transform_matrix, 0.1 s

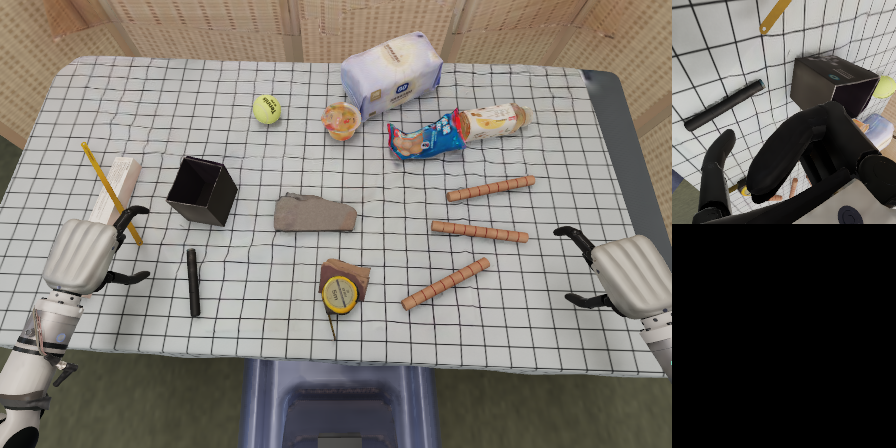R 295 -373 161, 31 40 -86, 87 24 43, 101, tips -11 64 141, -17 154 145, -22 77 84, -37 81 73, -51 82 59. L 333 350 146, 40 -46 -79, 87 -6 48, 101, tips 0 63 143, 11 156 147, 16 79 82, 31 83 70, 47 86 60. Camera 142 7 739, 36 1 -93, 1 -100 -1
right matrix: -0.380 0.870 0.314 0.295 0.885 0.243 0.396 -0.373 0.268 0.428 -0.863 0.161; gripper: 0.101; thumb: -0.011 0.064 0.141; index: -0.017 0.154 0.145; middle: -0.022 0.077 0.084; ring: -0.037 0.081 0.073; little: -0.051 0.082 0.059
left matrix: 0.273 0.874 0.402 0.333 0.884 -0.063 -0.464 0.350 -0.380 0.482 -0.789 0.146; gripper: 0.101; thumb: 0.000 0.063 0.143; index: 0.011 0.156 0.147; middle: 0.016 0.079 0.082; ring: 0.031 0.083 0.070; little: 0.047 0.086 0.060

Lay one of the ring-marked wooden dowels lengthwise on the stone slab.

right matrix: -0.385 0.879 0.280 0.295 0.880 0.257 0.400 -0.363 0.279 0.400 -0.873 0.154; gripper: 0.061; thumb: -0.010 0.075 0.135; index: -0.019 0.141 0.146
